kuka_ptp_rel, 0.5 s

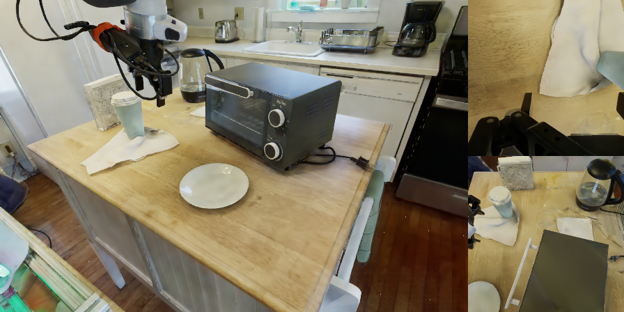R joints -14 -10 5 -144 23 131 -17, 445 -14 188, 3 29 -96, 13 95 29, 88. Camera 24 -564 413, 70 47 -54, 54 -84 -4

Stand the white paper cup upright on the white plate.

PTP_REL {A1 3.00, A2 0.09, A3 6.58, A4 1.97, A5 -6.16, A6 0.75, A7 14.09}
GRIP(88.4)
